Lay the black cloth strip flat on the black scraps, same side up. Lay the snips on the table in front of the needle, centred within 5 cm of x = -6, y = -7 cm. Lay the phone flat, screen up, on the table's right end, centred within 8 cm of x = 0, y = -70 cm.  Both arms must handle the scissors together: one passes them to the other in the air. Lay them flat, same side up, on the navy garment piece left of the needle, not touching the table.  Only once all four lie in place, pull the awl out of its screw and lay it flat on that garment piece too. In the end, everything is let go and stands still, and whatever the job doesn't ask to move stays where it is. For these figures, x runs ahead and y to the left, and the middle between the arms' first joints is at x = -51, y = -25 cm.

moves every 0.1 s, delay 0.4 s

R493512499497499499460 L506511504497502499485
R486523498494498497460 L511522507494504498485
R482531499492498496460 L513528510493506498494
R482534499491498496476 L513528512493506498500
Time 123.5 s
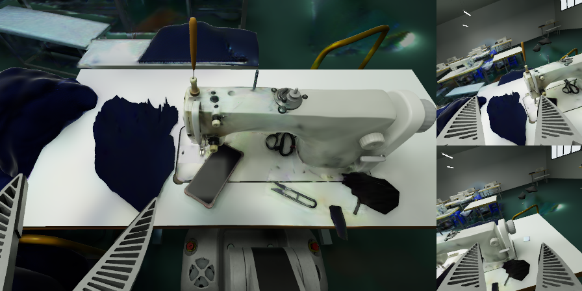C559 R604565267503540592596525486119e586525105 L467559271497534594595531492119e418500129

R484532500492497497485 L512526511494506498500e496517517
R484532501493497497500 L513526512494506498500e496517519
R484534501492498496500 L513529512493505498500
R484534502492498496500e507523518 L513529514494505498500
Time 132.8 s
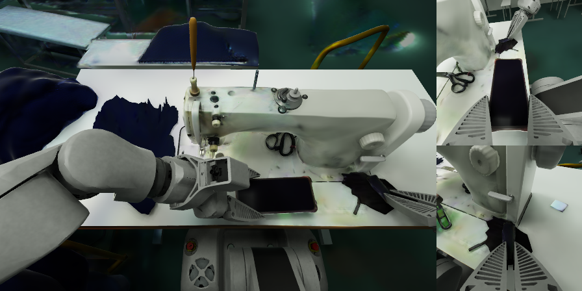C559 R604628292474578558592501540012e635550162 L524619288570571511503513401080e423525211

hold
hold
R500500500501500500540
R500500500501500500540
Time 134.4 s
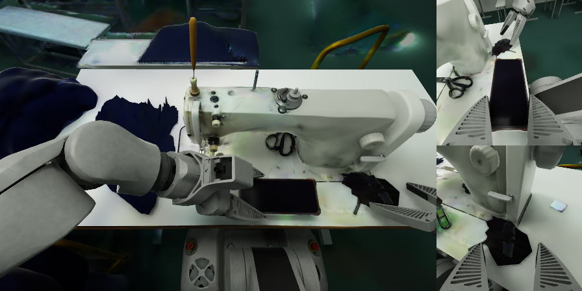C559 R604628291474577558592500540108e635549161 L525619288570571509499514401080e424526213

R488474493501492499500
R478480493501485499500
R473485497502482499500
R472489499503481498500
R473490502504480498500
R476492503504481498500
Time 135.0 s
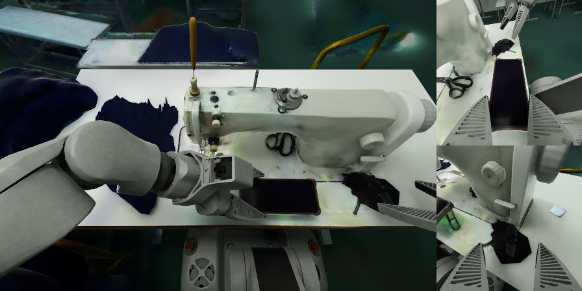C559 R601619289469577556588500548108e639546161 L525619288570571509499514401080e424526213

R477492503503481498500
R477490504503481498500
R478488507504482498500
R477489506504482498500
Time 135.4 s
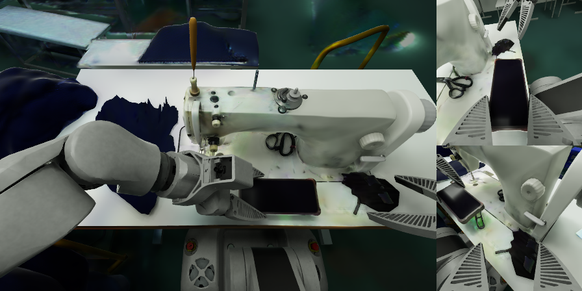C559 R588615287455576548571497571108e646540167 L525619288570571509499514401080e424526213

R476488506504481498500
R476487508504481498500
R477486510505482499500
R475486510505482499500
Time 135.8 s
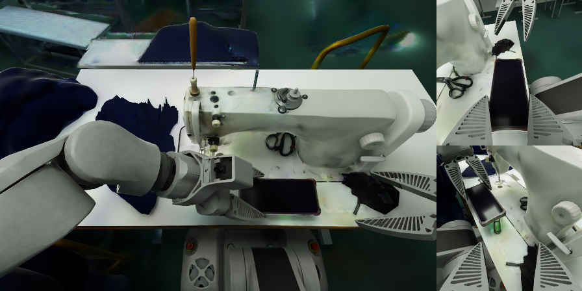C559 R578613286446576537551494586108e649537175 L525619288570571509499514401080e424526213

R472489508504482499500
R470490509504482500500
R472500511504487500500
R476508511503494500500
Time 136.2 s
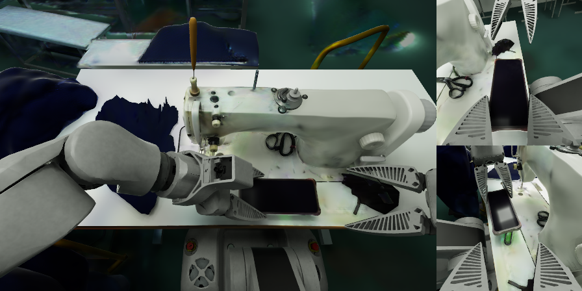C559 R565611285439576522522490597108e647538187 L525619288570571509499514401080e424526213

R481510507501497500500
R485510505
R491506504501498500500
R494506503
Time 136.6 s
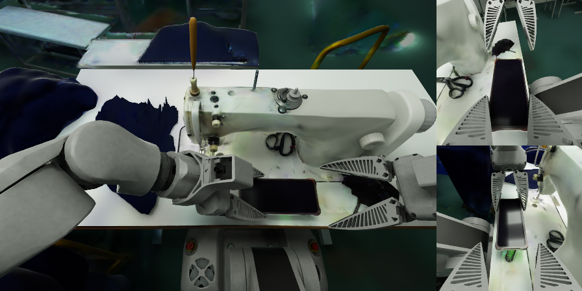C559 R555611286436576513505487599108e642541196 L525619288570571509499514401080e424526213

R495507503
R495507502
R496506503
R497506503
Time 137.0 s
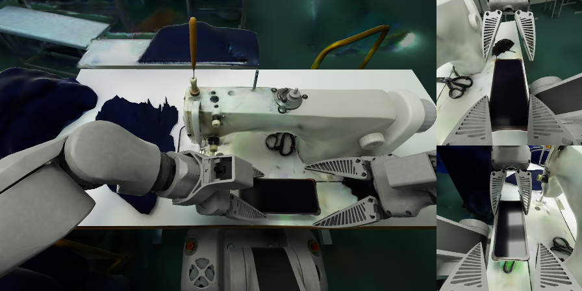C559 R550614288436576512502486599108e638544199 L525619288570571509499514401080e424526213

R497505503
R497505503
R497505503
R498504503e501498503
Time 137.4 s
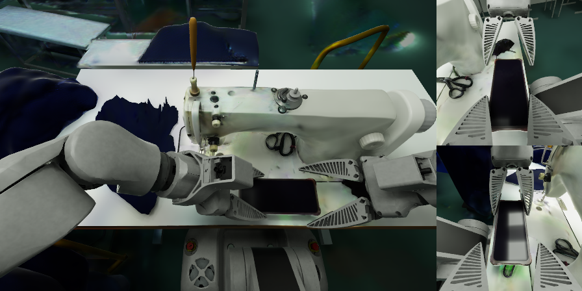C559 R548617288436576511501486599108e636545200 L525619288570571509499514401080e424526213

R499502503e502497503
R502500504
R502500502
hold
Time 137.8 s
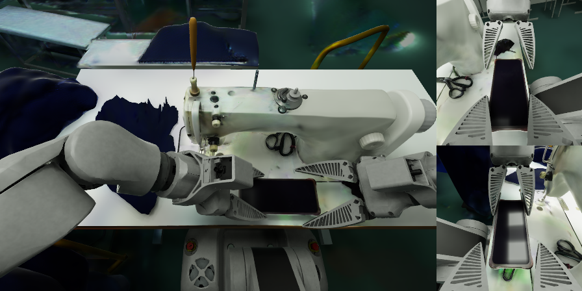C559 R546619288436576511501486599108e635546200 L525619288570571509499514401080e424526213

hold
hold
R500501501500501500460
R500501501500501500460
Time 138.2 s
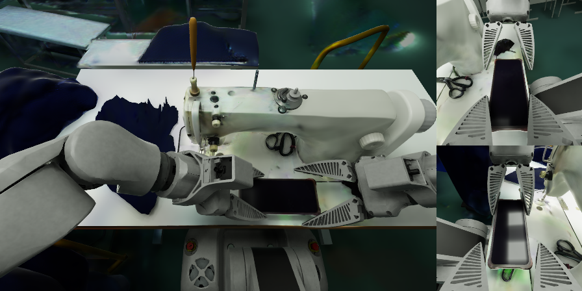C559 R546619288436576512501486599108e636545201 L525619288570571509499514401080e424526213

R500501499499500500460
R500500500500500500460
R500500500500500500460
R500500500500500500460
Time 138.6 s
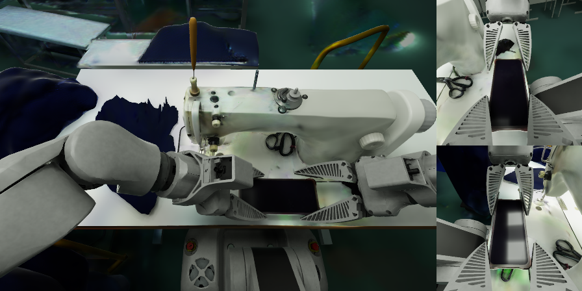C559 R546619289436576512502485599080e636545201 L525618289570570510500514401080e424526213

hold
hold
hold
hold
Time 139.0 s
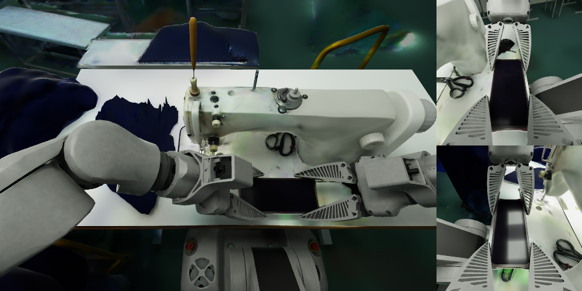C559 R546619289436576512502486599080e636545201 L525618289570570510499514401080e424526213

L501500500500500500531
L500500500500500500531
L500500500500500500528
L500500501500499500505
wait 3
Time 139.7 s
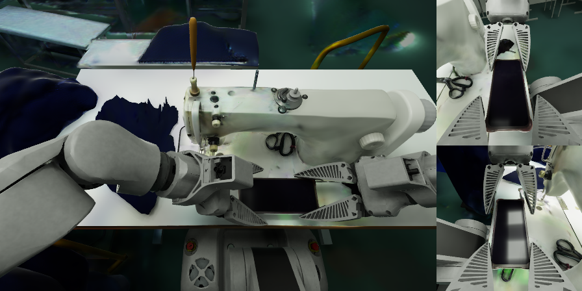C559 R546619289436576512502486599080e636545201 L525618288570570509499514401109e424526213

hold
hold
R513500500 L492493500
R525500500 L485485498
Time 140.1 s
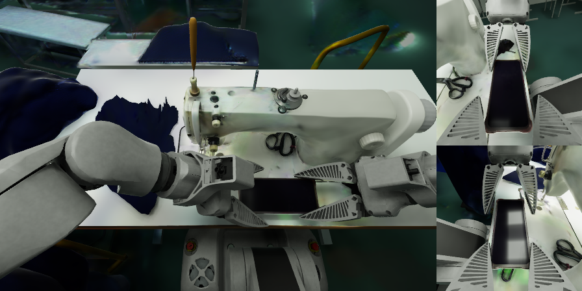C559 R546619289436576512502486599080e636545200 L526618288570570509499514401109e423525212

R534501499499501500490 L480482496501501500500
R537502497498502500490 L478482495
R534503497 L480484494501501501500
R533503497497502500490 L482486494502502503500
R535502497496503501490 L482486493503503505500
R538502498496504500490 L481485494504503505500
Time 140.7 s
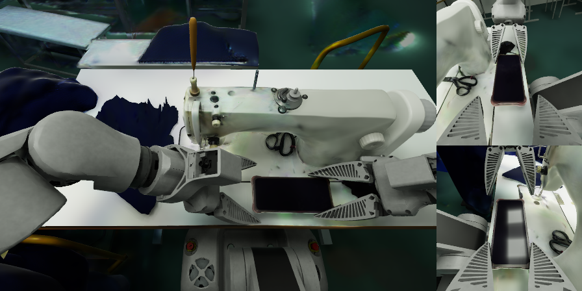C559 R558619289436576513503486599080e640542198 L519611288571570510500515401109e419520210

R524502498497503500490 L488492495502502503500
R523502498497503500490 L491495495501502502500
R530501497497503501490 L491493495502503503500
R538502498497504500490 L490491496504503504500
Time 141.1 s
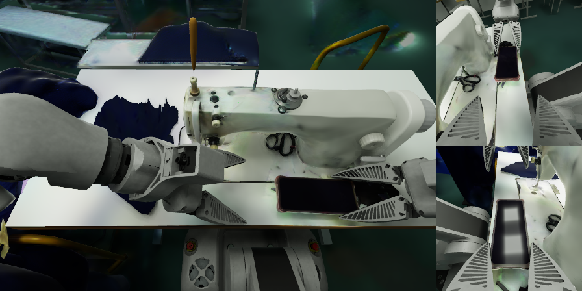C559 R570619288436576512506490599080e644539196 L512605287568572511497518402109e416515207

R524502498498503500490 L493495497503502503500
R523501498498503500490e508490500 L496500498
R530500498497503501490e509488500 L498501500
R540500502498504500490 Le501506499
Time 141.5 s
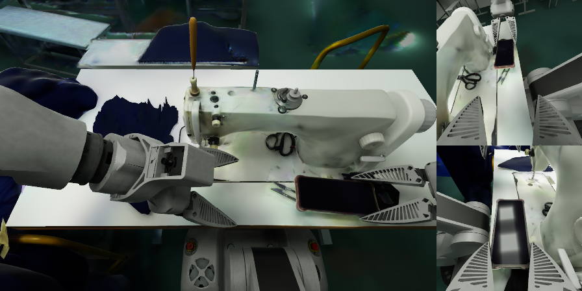C559 R581620287436576512511494599080e646537195 L508602285565575512493521402109e413511205

R524498503 Le501507499
R523499500499503500490 L501504497
R530498499499504500490 L499502501
R538500499499505500490 L499501501
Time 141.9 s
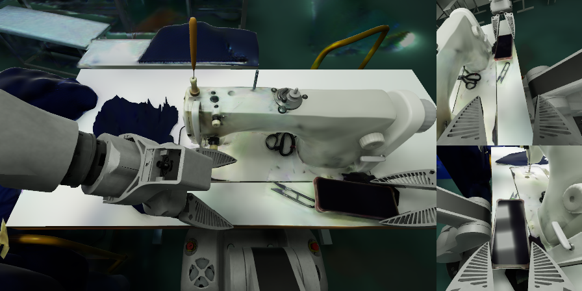C559 R595621286437577512516498599080e649533194 L507600286564575513492523403109e413509203

R523500498499503500490
R523500499499503500490
R530499499500504501490
R538499500500506500490
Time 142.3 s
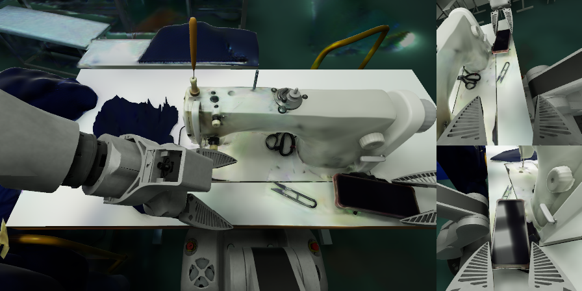C559 R604621286437577514520499598080e651532193 L507602285564576512492523403109e413510203

R523500499500504500490
R523500500500505500490
R530500502500508501490
R538501503500510500490
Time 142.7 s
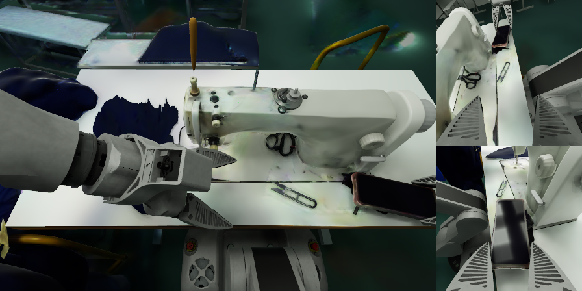C559 R618621286438577517526500596080e652530192 L507602285564576512492523403109e413510203

R523501501500506500490
R523501505500509500490
R530501509501514500490
R528503505500512500490
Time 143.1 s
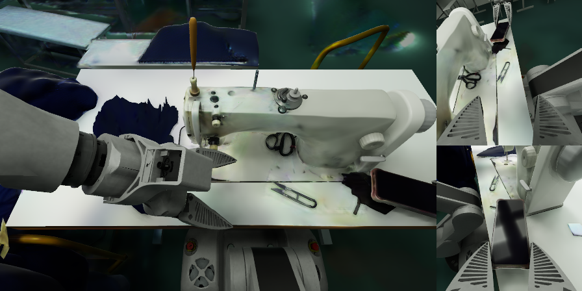C559 R629622286440577523536500593080e653529191 L507602285564576512492523403109e413510203

R525506504499513500490
R526504510500516500490
R516504504499510500490
R510505502499508500490 Le501505499
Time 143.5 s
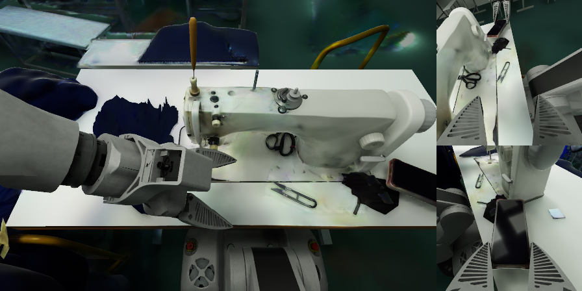C559 R638622288444577531548500587080e654528188 L507602285564576512492523403109e413510203

R511504507500510501490 Le501505499
R511504505500509501490 L501501498
R505507503500505500490
R501508501
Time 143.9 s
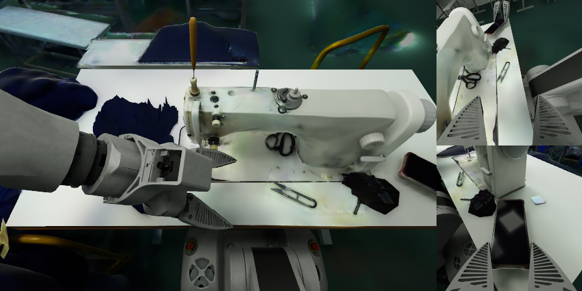C559 R647624292451577541563500577080e655527185 L507601285564576513492523403109e413510203

R499508501500501500490e493512501
R502507502e492513501
R500509497
R500508498499501501490
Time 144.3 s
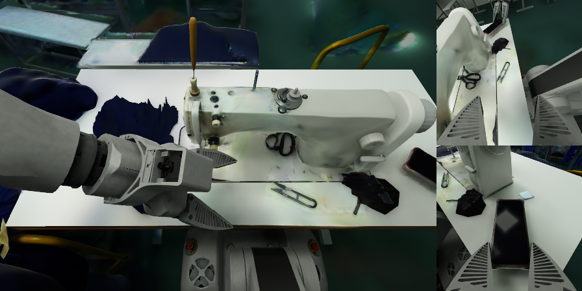C559 R651626293454577545570500572080e655528184 L507602285564576512492523403109e413511202

R501504501
R500504501
R500503501500501500490
R500502501
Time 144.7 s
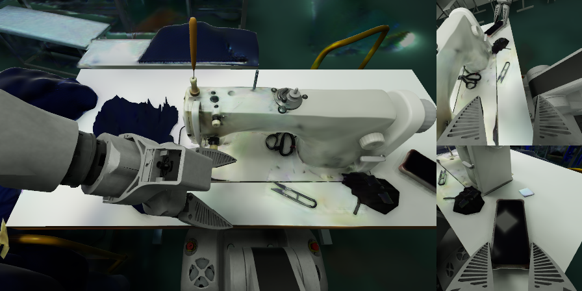C559 R651629293455577545571500571080e653531184 L507601285564576512492523403109e413511202

hold
R498499502
R498499502
R498499501
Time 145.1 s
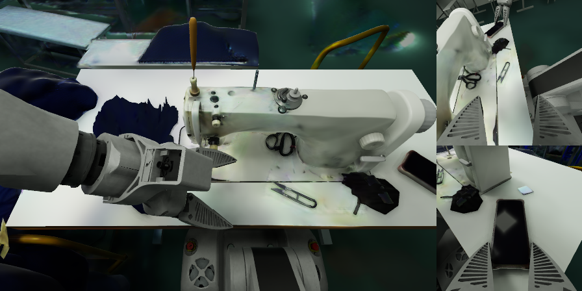C559 R652631293455577545571500570080e652532185 L507601285564576512492523403109e413511202

hold
hold
hold
hold
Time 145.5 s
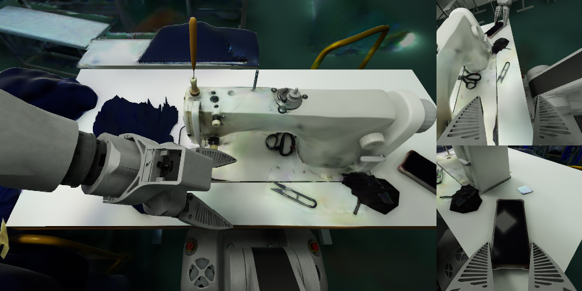C559 R652631293455577545572500570080e652532185 L507601285564576512492523403109e413511202

R499500500500500500521
R499500500500500500521
R500500500500500500519
hold
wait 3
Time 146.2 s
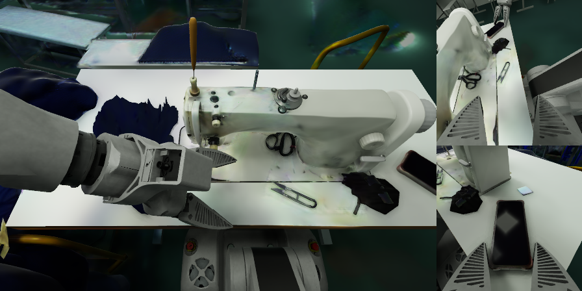C559 R651630293455577546572500570097e652532185 L507601285564576512492523403109e413511202

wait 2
R501488498
R503476495
R487474493501500500500
R471478490501502501500
R461491485500501501500e509481472
R461504482498500501500e501497476
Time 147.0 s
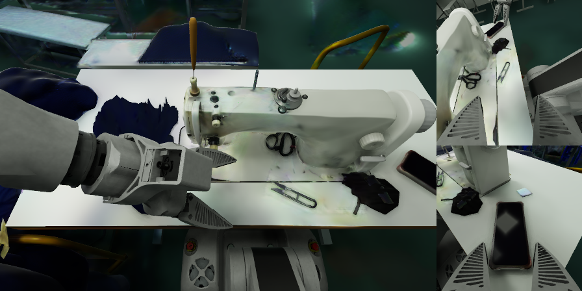C559 R652627294455577546572500569098e653530183 L507601285564576512492523403109e413511202

R459512479498502502500
R474507488
R473505488499501501500e494511485
R468499495501502502500e491518482
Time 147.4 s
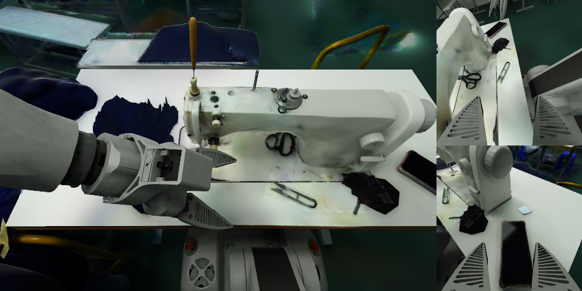C559 R642616295456574551574498567098e659520175 L507601285564576512492523403109e413511202

R459502492500503503500
R475502494
R474499496501502501500e493512488
R467498498502504501500e490516485
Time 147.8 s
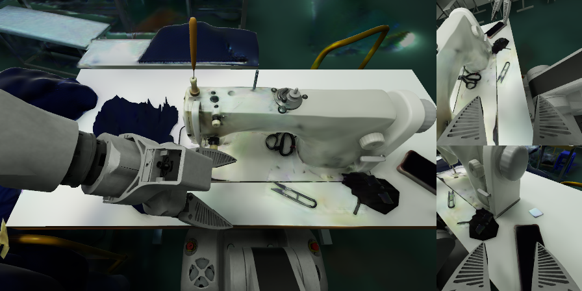C559 R631617292457573553576498565098e658521168 L507601285564576512492523403109e413511202

R459498496502504503500
R475498498501502502500
R474499498501504502500
R467499499502506501500
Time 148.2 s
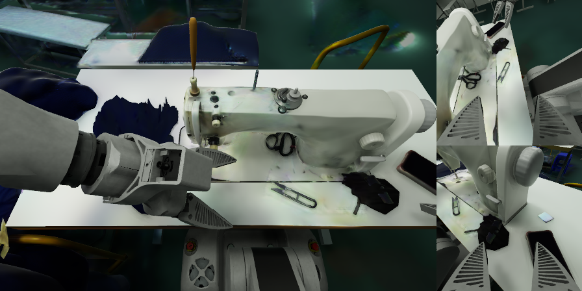C559 R617617290458572556579499561098e655526163 L507601285564576512492523403109e413511202

R458498498502506502500
R474498499501503502500
R474496502502504502500
R468498502503507501500
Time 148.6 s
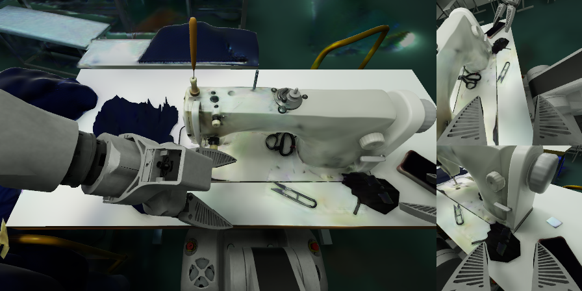C559 R608617290461570560583498556098e652530159 L507601285564576512492523403109e413511202

R458497501503508502500
R474495503502505502500
R475494505502506502500
R468498504502509501500
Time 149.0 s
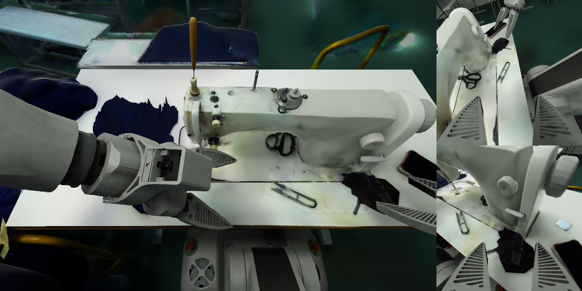C559 R595618290466568565587498548098e648536156 L507601285564576512492523403109e413511202

R459496503503509502500
R476493506503505502500e476519496
R476494506503506502500e472519496
R468498505503509501500
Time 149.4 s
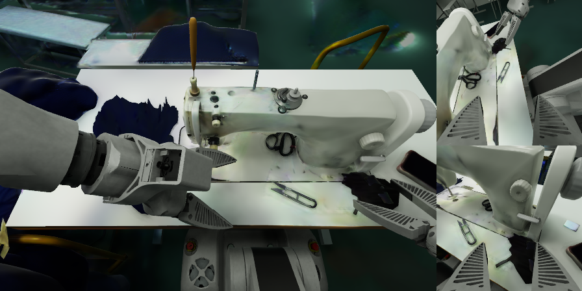C559 R584619290472566569592498539098e640543155 L507601285564576512492523403109e413511202

R459497504503510502500
R477493507503506501500
R477494508503506502500
R471498509503510501500
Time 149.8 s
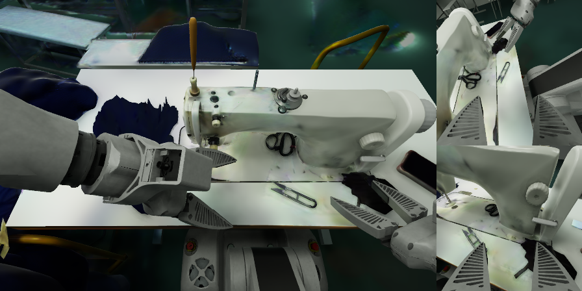C559 R575619290478564574595498530098e630551153 L507601285564576512492523403109e413511202

R464502510503511502500
R467501517503511502500
R470503521503511501500
R471503523503511501500
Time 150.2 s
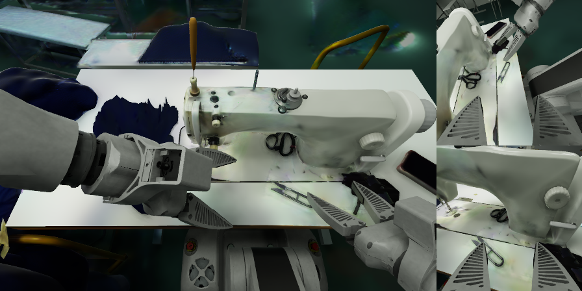C559 R563618292486561578598498520098e617557153 L507601285564576512492523403109e413511202

R475504525503510501500e449504515
R481503524502508501500e455501513
R484504519501505501500
R487503515501504501500
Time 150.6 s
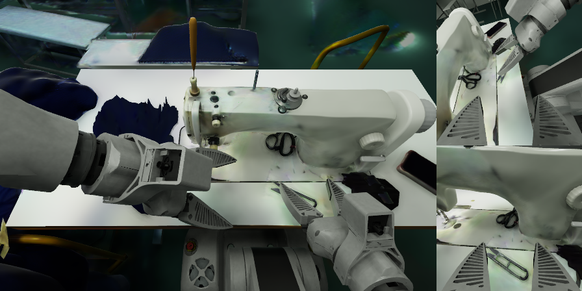C559 R550620297497558581600499504098e598563157 L507601285564576512492523403109e413511202

R494501510e480497504
R497500504e491499502 Le501501501
R497504503500501500500
R498505503e500501506 Le501501501
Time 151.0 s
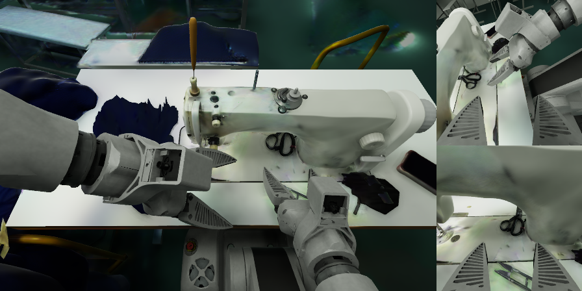C559 R542621306505556583600500494098e582563162 L507601285564576512492523403109e413511202

R498502506500502500500
R498502504e499500506 Le501501501
R496501504
R499501503e501501505 Le501500501
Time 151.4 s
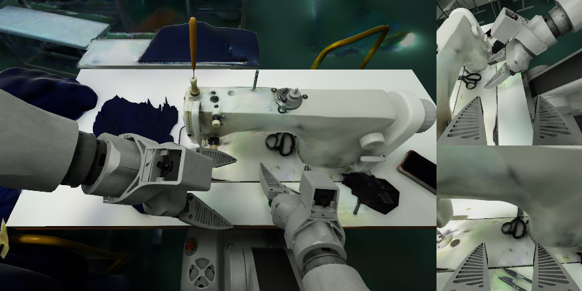C559 R541621308506555583600500492098e579563164 L507601285564576512492523403109e413511202

R499502504
R499503503e499500504 Le500500501
R498502503500501500500e494499502
R498502502e499500504 Le501500501
